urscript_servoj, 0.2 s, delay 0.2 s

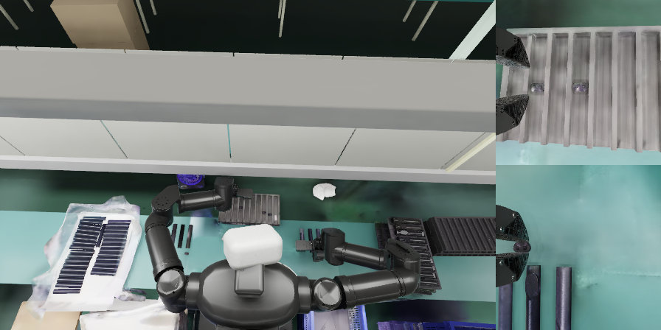R joints 85 -100 -42 -137 -13 52 33, 228 -339 41, 0 0 -100, 100 1 0, 11. L joints 100 150 81 -98 20 69 -46, 480 120 95, 11 0 -99, -99 2 -11, 32. Camera -83 7 1436, 52 1 -85, 3 -100 1
servoj([1.4898, -1.7468, -0.7373, -2.3875, -0.2233, 0.9085, 0.5729]) # right
rq_move(223) # right
servoj([1.7492, 2.6243, 1.4143, -1.7170, 0.3404, 1.1959, -0.8099]) # left
rq_move(167) # left

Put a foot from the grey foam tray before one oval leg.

servoj([1.5012, -1.7612, -0.7387, -2.3759, -0.2403, 0.9057, 0.5499]) # right
rq_move(255) # right
servoj([1.7633, 2.6314, 1.4169, -1.7053, 0.3380, 1.1916, -0.8009]) # left
rq_move(166) # left
